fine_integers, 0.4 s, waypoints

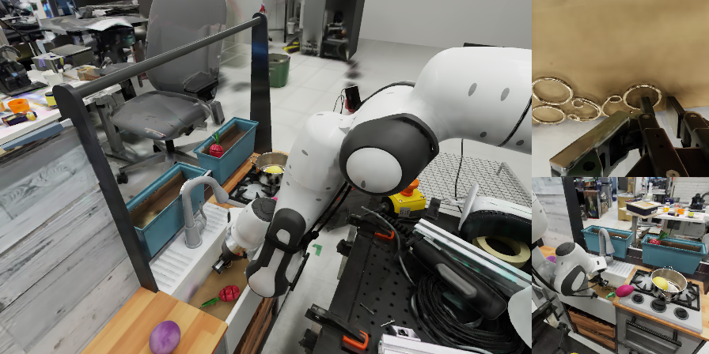R 688 -12 -87, 46 -2 -89, 5 100 0, 21. Camera 282 445 695, 39 -70 -60, -87 -49 0
68782,-1247,-8688,667,26577,-111,2061

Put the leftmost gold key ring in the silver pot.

68020,-1358,-9078,668,26700,-87,0
